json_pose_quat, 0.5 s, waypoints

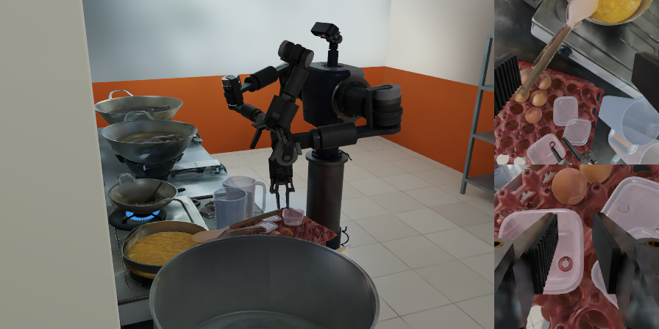R 331 267 221, 19 62 -76, 87 -47 -16, 26. L 467 380 476, 45 0 -89, 50 -83 25, 75. Camera 990 1675 950, -32 -88 -34, -94 34 0
{"right": {"position": [0.331, 0.267, 0.221], "rotation": [0.240, -0.818, -0.458, -0.253], "gripper": 0.026}, "left": {"position": [0.467, 0.380, 0.476], "rotation": [0.068, 0.931, 0.283, 0.220], "gripper": 0.075}}

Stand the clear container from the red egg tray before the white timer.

{"right": {"position": [0.329, 0.269, 0.196], "rotation": [0.240, -0.819, -0.456, -0.252]}, "left": {"position": [0.466, 0.380, 0.476]}}
